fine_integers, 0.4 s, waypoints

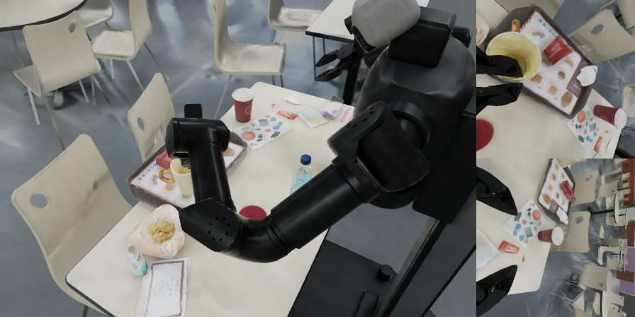R 374 -453 233, 76 29 -58, 36 -93 1, 92. L 509 101 148, 32 -47 -82, -82 -57 1, 9. Camera -26 755 967, 38 -62 -69, -86 -52 0
37379,-45312,23266,-26139,-5000,-13528,9240,50915,10111,14815,24405,-12747,7592,868

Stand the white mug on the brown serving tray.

37379,-45312,23266,-26139,-5000,-13528,9240,53009,9646,10297,24419,-12768,7654,0
